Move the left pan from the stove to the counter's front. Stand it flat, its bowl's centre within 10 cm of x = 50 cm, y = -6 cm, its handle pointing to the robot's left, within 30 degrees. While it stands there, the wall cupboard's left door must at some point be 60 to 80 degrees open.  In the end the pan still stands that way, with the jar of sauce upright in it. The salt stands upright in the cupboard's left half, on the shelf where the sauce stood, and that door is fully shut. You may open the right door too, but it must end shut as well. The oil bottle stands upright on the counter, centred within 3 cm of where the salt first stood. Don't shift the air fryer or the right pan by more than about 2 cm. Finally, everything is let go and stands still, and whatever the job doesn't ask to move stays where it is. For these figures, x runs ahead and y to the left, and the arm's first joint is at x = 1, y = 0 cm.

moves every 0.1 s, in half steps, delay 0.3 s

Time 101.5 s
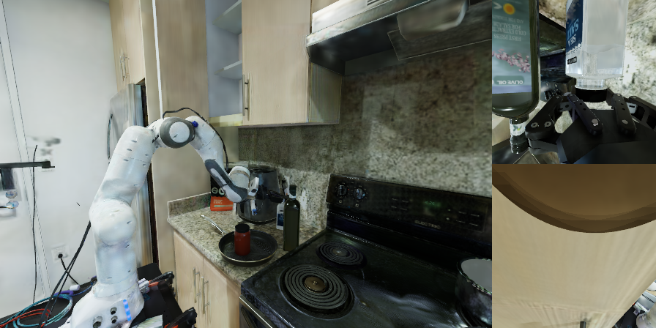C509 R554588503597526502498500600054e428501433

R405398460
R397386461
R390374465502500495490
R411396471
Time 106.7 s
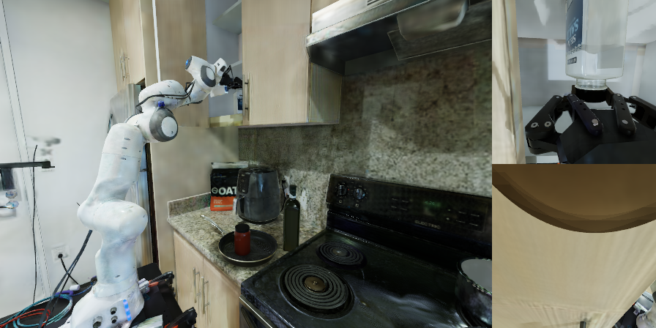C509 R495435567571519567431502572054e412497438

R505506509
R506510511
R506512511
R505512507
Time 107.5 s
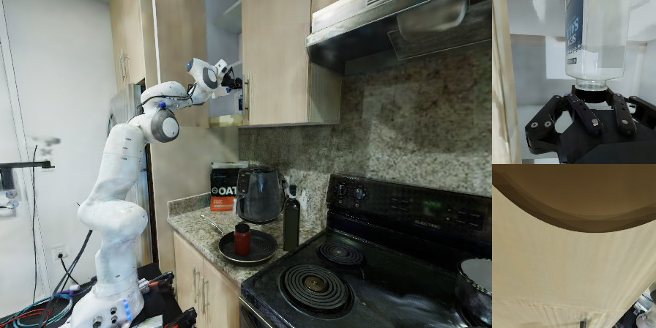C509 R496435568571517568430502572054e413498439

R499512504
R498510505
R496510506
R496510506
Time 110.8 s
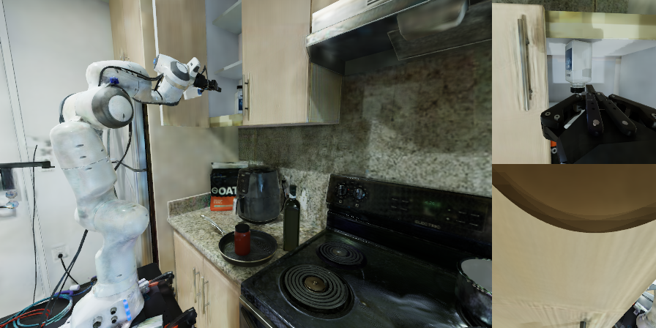C509 R464443542570521568431499572000e391486398

R439528431
R437530427496504499500
R437532425
R430534423
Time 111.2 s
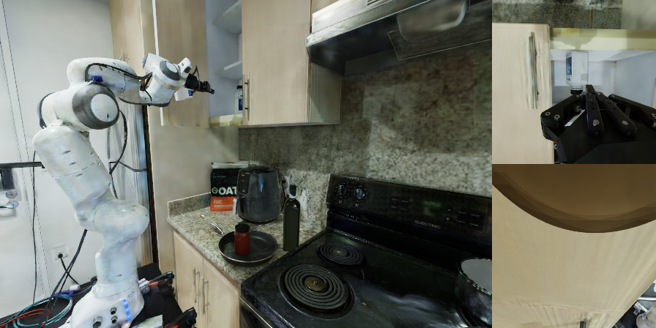C509 R455447534570523568430498572000e387488388

R440528434
R437530431497502499500
R436532429
R428536424496502501500
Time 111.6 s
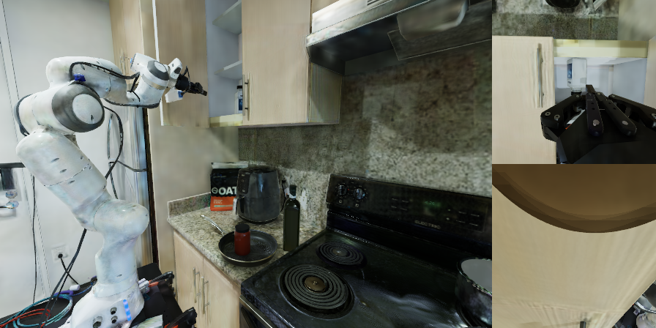C509 R447451526570525567431499572000e382490379

R440530434
R438532433
R435534432496502501500
R427538428
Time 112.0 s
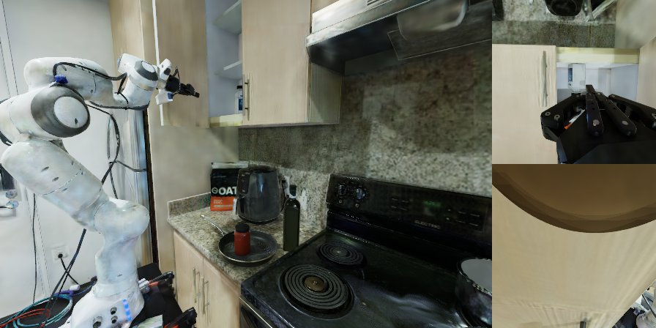C509 R438455519570526566431500573000e378494371

R440530439
R438530435499500503500
R438534433
R430536430497500503500
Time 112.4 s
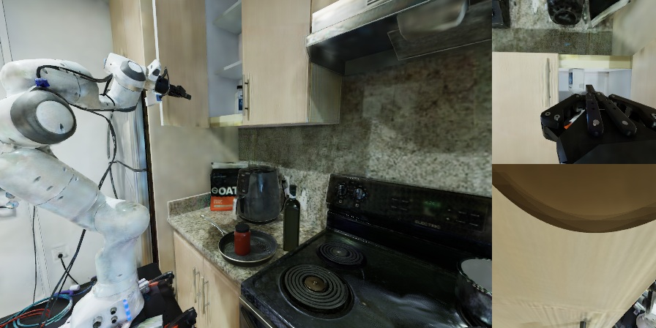C509 R430459511570527566432500573000e375498363

R440530441
R435532445498502501500
R431536450498504501500
R426538454
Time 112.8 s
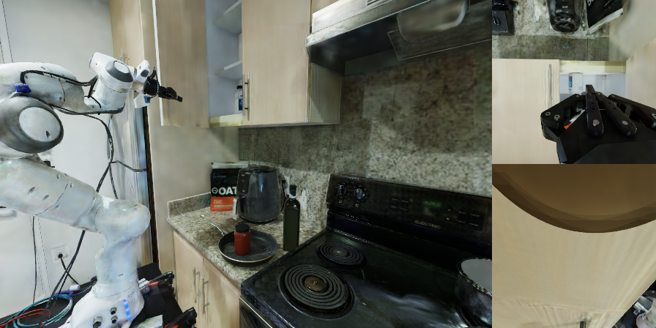C509 R421462503570529566431499573000e373503356

R418542466498506501500
R413542478498508501500
R421540488498510501500
R424538508498512501500
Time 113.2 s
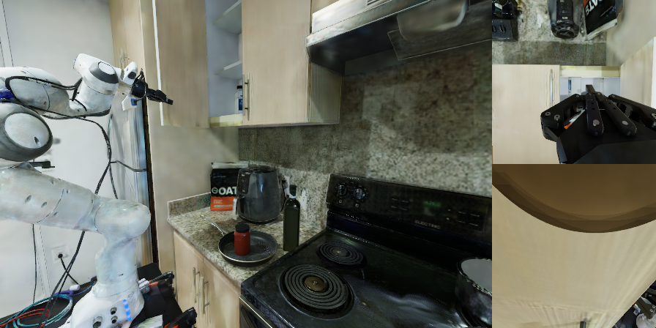C509 R411467497570531565432499573000e371507351

R429534521498512501500
R429532534498514501500
R450518531498512501500
R449512542498512501500
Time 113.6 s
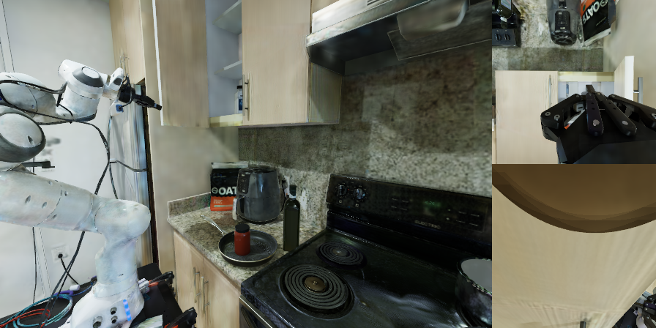C509 R398474496571532563434500575000e368509351

R448512551497512503500
R437516561497514503500
R449510553497512503500
R455508565499512503500
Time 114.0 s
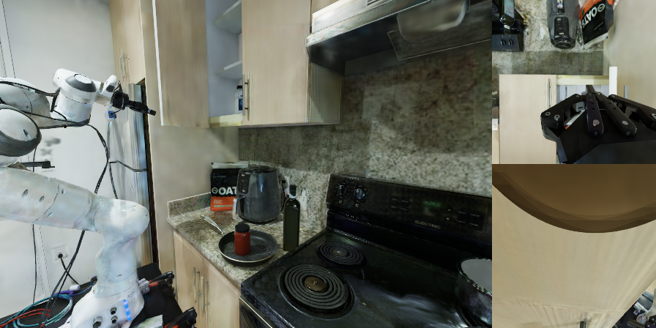C509 R390479501574532559438500578000e362509355

R461506574499512503500
R458508585499514503500
R468504569499510503500
R475502577499510503500
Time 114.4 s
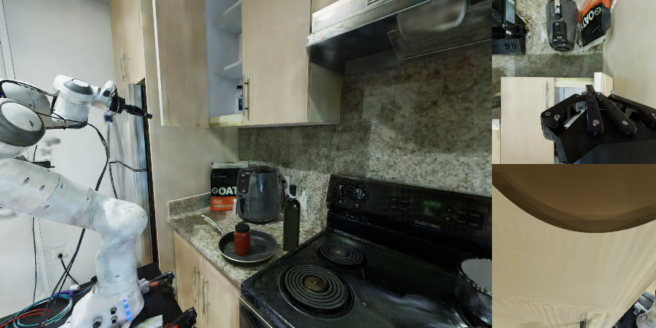C509 R382482508577533555442500581000e357506363

R481500583499510503500
R481500590498512501500
R513498584498510501500
R547492572498508501500
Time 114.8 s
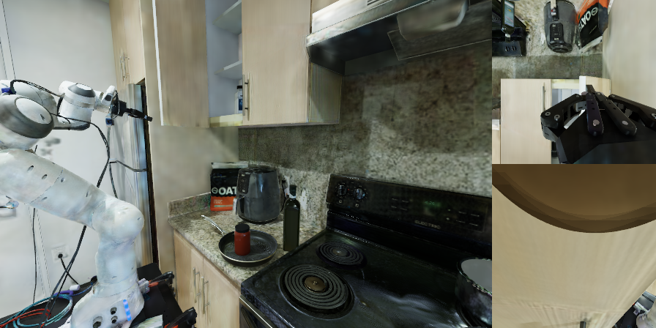C509 R378485518579534551446500584000e353502374

R552486549
R558484524
R561484504
R573484484502494495500
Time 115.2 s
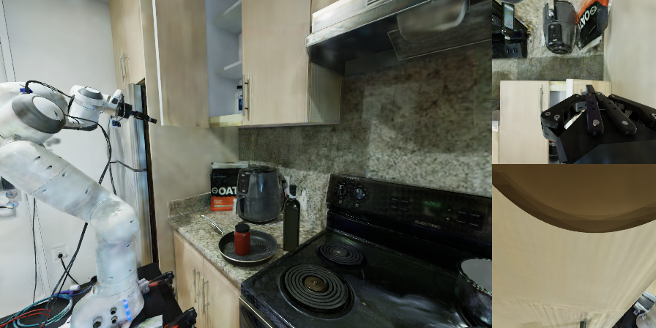C509 R381486528581535546450500587000e352500384

R582492473500492494500
R564496472497494492500
R573496465497494491500
R577496466498494490500
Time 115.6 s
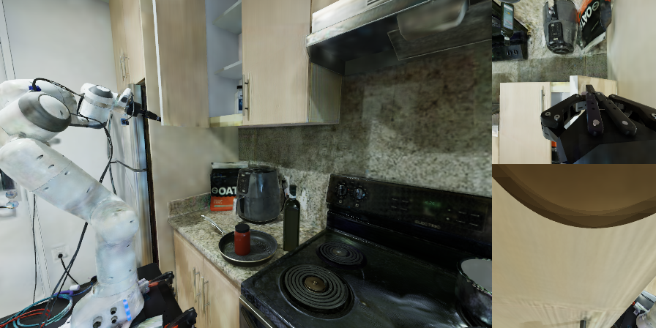C509 R390485529581537546451498587000e354498385

R587494464498492490500
R571496468498494490500
R574496469497494491500
R577496472497492491500
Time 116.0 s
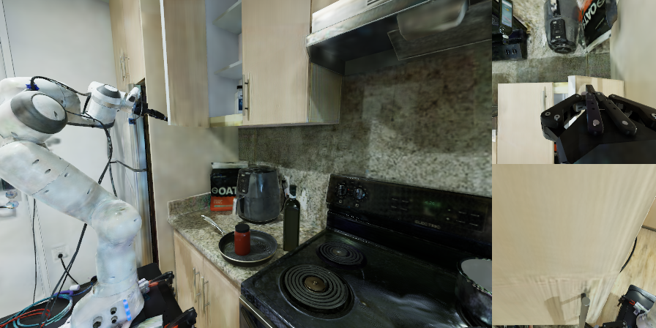C509 R401485526579537548449497586000e357498380

R586494473497490491500
R573494478497492491500
R578496480497492491500
R579496484497492491500
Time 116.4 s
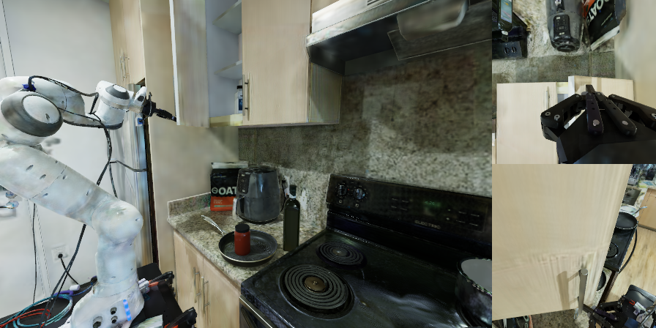C509 R412485522579537549448497585000e358499376

R586496486497492491500
R570496488497492491500
R576496492497492492500
R578494497497492492500
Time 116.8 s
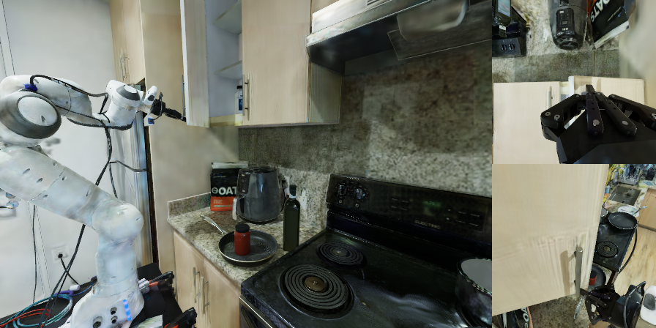C509 R424485520578537551446497584000e360498374

R588494502497490492500
R574494505497492491500
R579494512497492491500
R583494517497492491500
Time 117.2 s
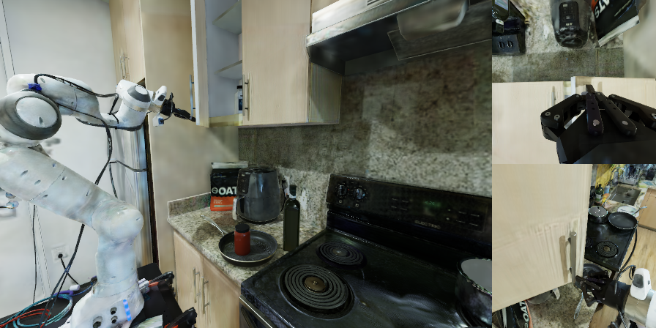C509 R436485519577536553444497583000e362498374

R592492520497492492500
R576492517495494493500
R580490522495494493500
R583484530497492491500
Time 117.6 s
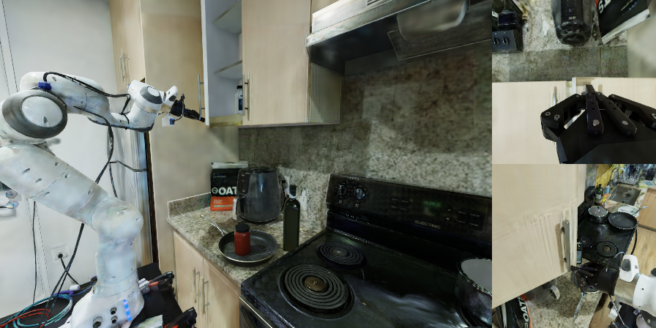C509 R447486520575536555442497582000e365495376

R591480535497492491500
R577478532497492491500
R582478538497494491500
R584478544497492491500
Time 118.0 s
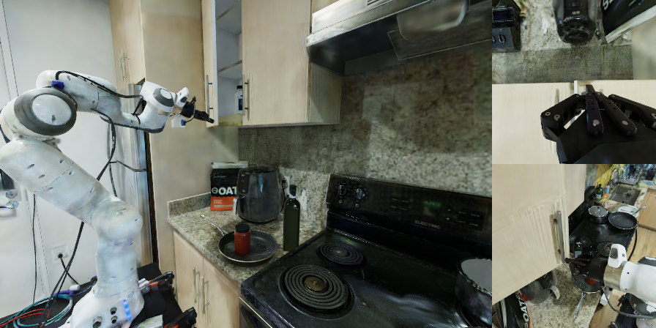C509 R458487522574537556441497581000e369493380

R590476550498492490500
R576476545498492490500
R576476547499492492500
R572476546497492492500
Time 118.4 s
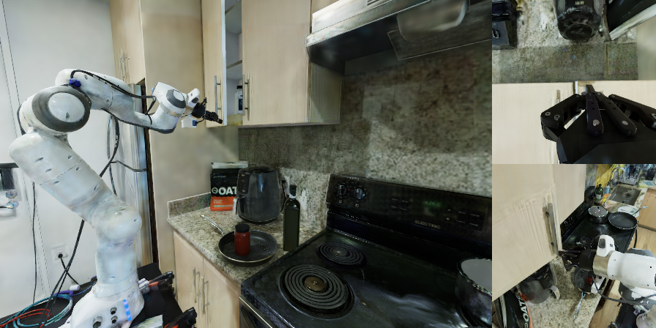C509 R469488526573537557439497579000e375490386

R568476546497492492500
R554476538499494492500
R545476537499494492500
R539476533499494492500
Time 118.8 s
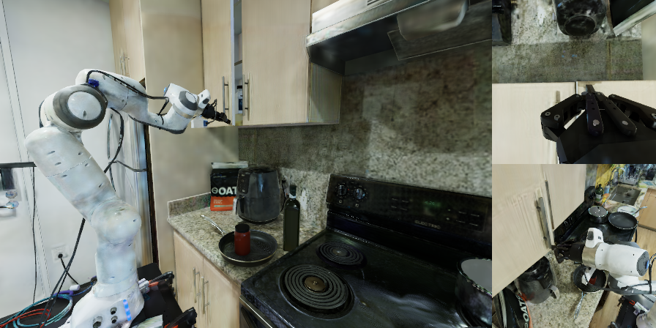C509 R479488531572537559438497578000e381488392

R536474529499494492500
R530474525499494492500
R527476522499494492500
R525476521499494492500
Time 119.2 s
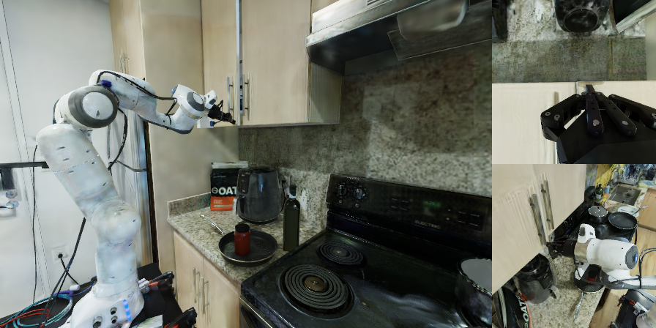C509 R485488535572537559437497578000e386487397

R524476519499494492500
R521476516499496492500
R521478516500496494500
R521478516500496494500
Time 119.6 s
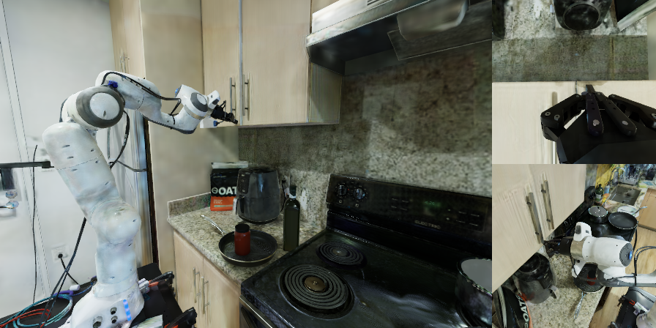C509 R488488538571536560437498577000e388486400

R517478513500496494500
R514478510500494494500
R512478509499494492500
R509478507500496494500
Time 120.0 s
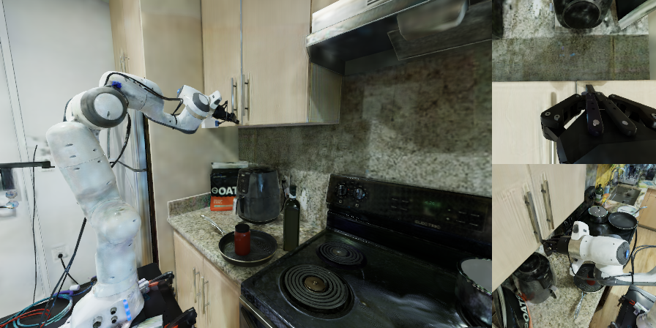C509 R490488539571537560437498577000e390486401

R508478505500496494500
R506478506500496494500
R506482504500496494500
R504488505
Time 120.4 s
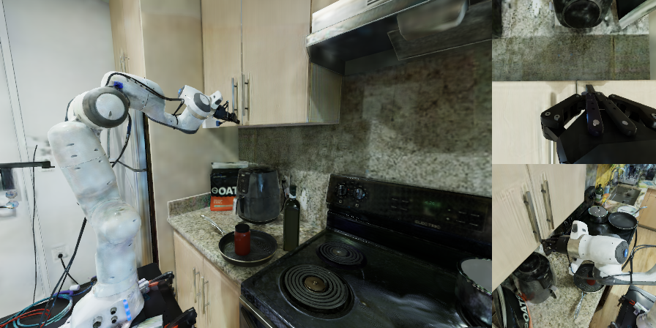C509 R491487540571536560436498577000e390486402

R501496504
R501496504
R501496504
R501496504
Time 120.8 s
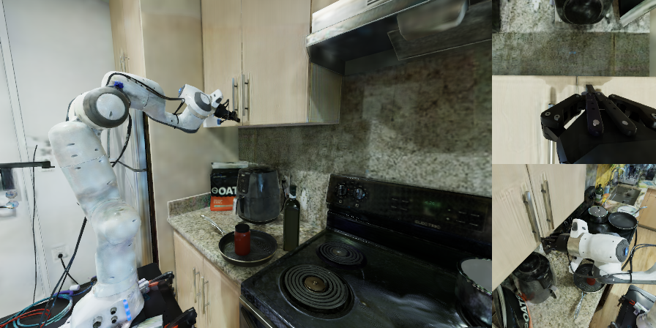C509 R491485540571535561435500576000e390486402

R501496504
R501496504
R501496504
R501496504
R501496504
R501496504
R485500488
R467502474
R451518452500500500540
R438536429500500500540
R435546419499502503540
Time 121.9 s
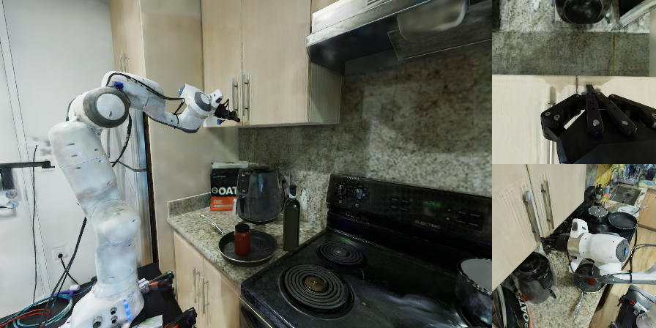C509 R491485540571534561435500576000e390486402

R458564413499504504540
R484578414499506504540
R506590415500508506538
R508574433500506506529
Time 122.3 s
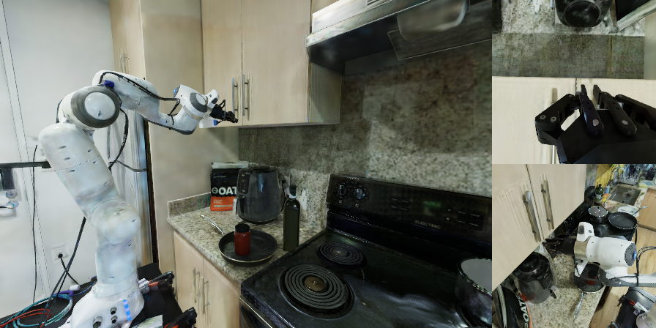C509 R486487535571534562434501575024e386487397

R515568435501510508520
R520562433499510509512
R530566425497514510500
R521554435499510509500
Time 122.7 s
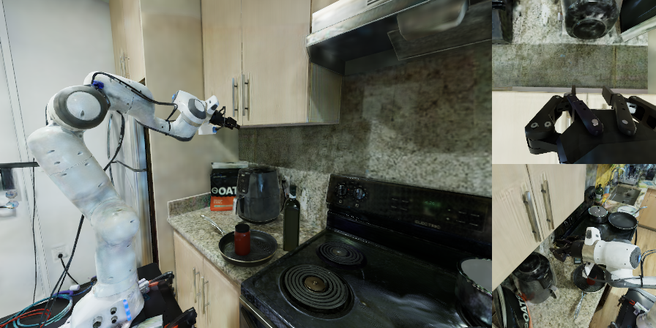C509 R488496527571536560435501576058e381487393

R523556434499510509500
R524558432499510509500
R529566426497512510500
R518556438496510508500
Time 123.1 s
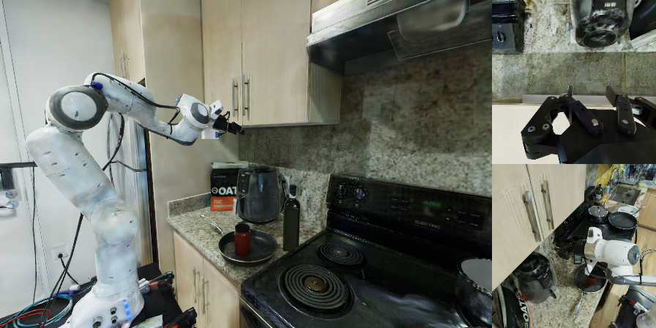C509 R494504519573540556439500579066e381488392

R520556438496510508500
R522558437496510508500
R529566428495510508500
R521556439496508508500
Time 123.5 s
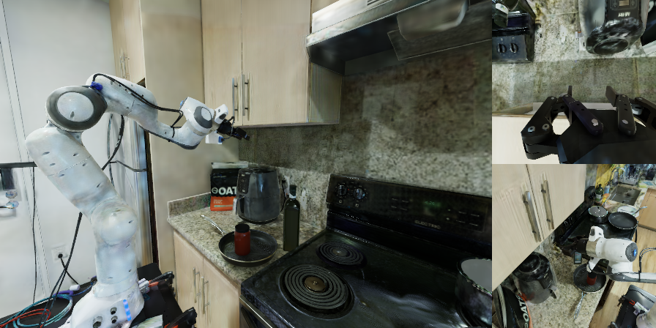C509 R501511512574544551444499583066e382488391

R523556441496508508500
R526560442496508508500
R532568435495510510500
R524558449496506508500
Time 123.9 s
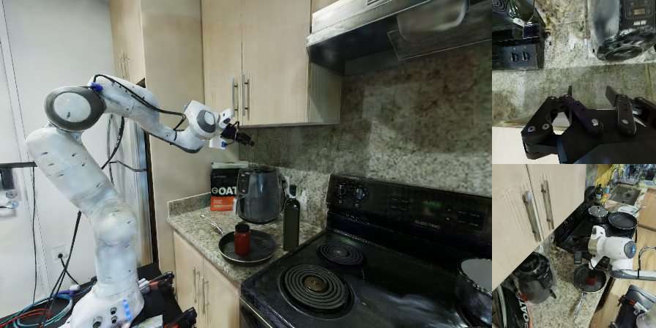C509 R507518504575548546448499586066e382488391

R526560448497506510500
R528562447495508510500
R534570441496510512500
R524558453497508510500
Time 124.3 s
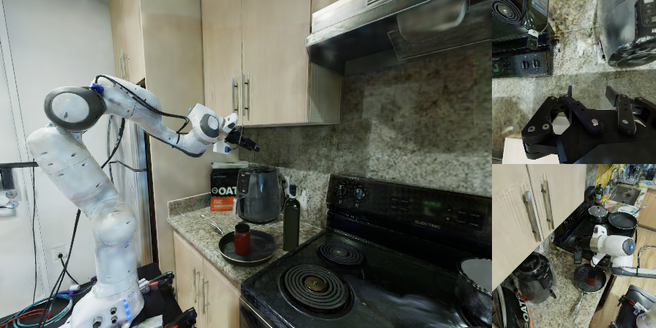C509 R513524496575551541453499588066e383487391

R525560453497508510500
R527562450497508510500
R534568441495508510500
R525558453497506510500
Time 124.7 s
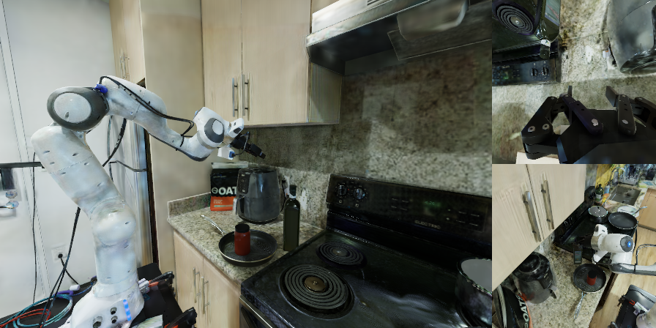C509 R519532489575555536457499590066e385487392

R525558453497506510500
R527562452497508510500
R530564447495510510500
R524556455497508510500
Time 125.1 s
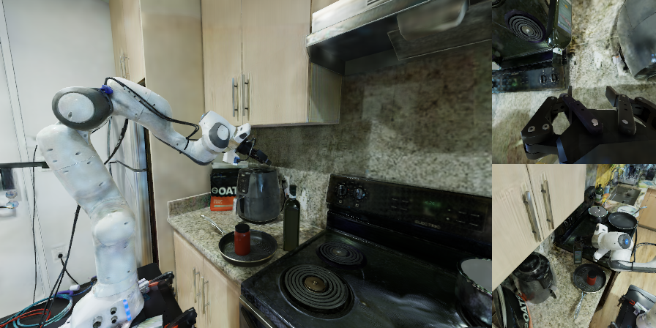C509 R526539481574559532461499592066e388487394

R522550462499506509500
R518542468498504507500
R515538471498504507500
R513534476498504505500
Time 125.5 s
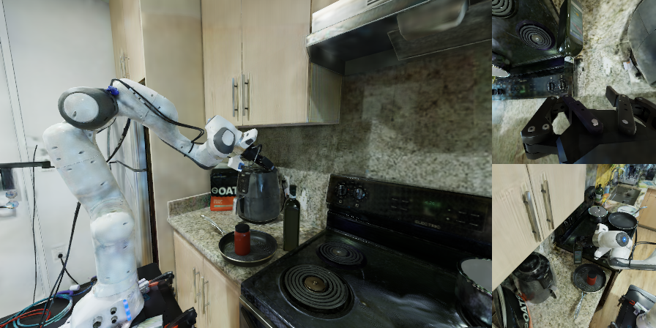C509 R531546474573563527466500594066e392486396

R510528480499504504500
R509524484
R508520487499502504500
R506518487
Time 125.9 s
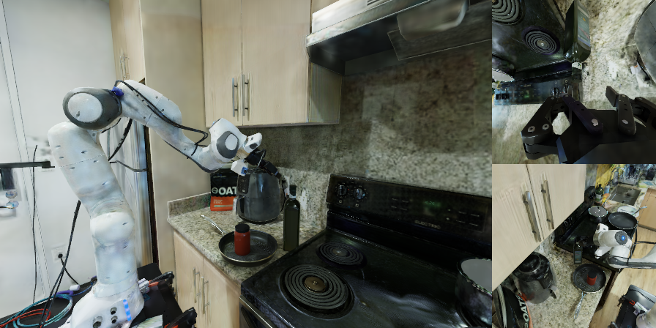C509 R535551470572565524468500595066e394486397

R507516489499502504500
R505518490
R500516494
R497512499
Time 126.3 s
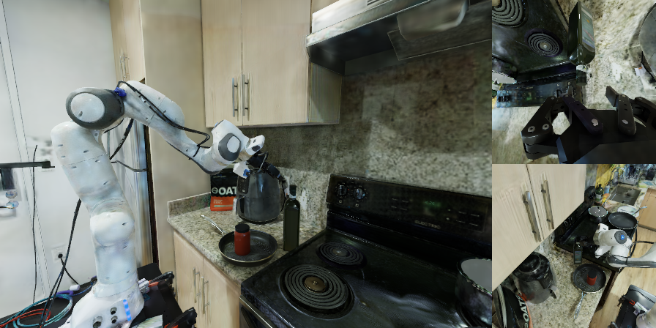C509 R537553467571566523469500595066e396486398

R494508502
R492506503
R492506503
R492506503
